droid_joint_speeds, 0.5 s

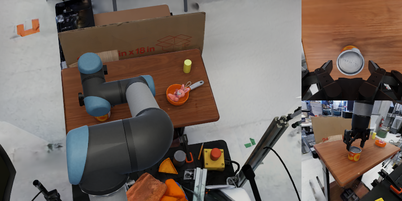R joints -175 -61 103 -132 -90 4, 582 182 70, 0 -1 -100, 1 -100 1, 80. Camera -124 81 1364, 48 -6 -88, -13 -99 0

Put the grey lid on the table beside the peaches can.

[0.00, 0.00, 0.00, 0.00, 0.00, 0.00, 0.08]
